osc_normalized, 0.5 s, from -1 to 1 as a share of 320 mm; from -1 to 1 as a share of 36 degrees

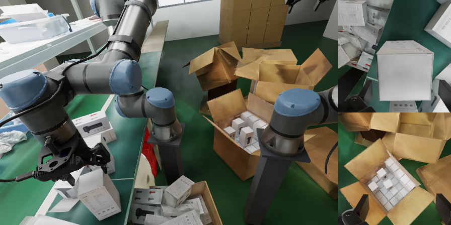R 376 -311 1176, 51 1 -86, 0 -100 -1, 88. L -377 356 908, 0 0 -100, -58 81 0, 87. Camera -566 5 1314, 76 29 -59, 26 -96 -13

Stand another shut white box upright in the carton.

[0.000, 0.000, 0.000, 0.000, 0.000, 0.000, -1.00, -0.021, -0.013, -0.055, 0.000, 0.000, 0.000, -1.00]
